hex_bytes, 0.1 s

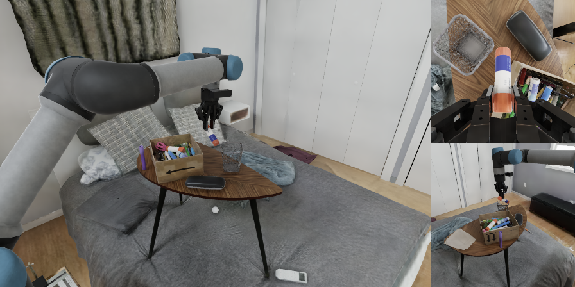R -33 375 951, -6 100 -8, -77 -10 -64, 24. Camera 586, -1 44 90, 100 1 0

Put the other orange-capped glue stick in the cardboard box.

6EC8D3852816962832FFF
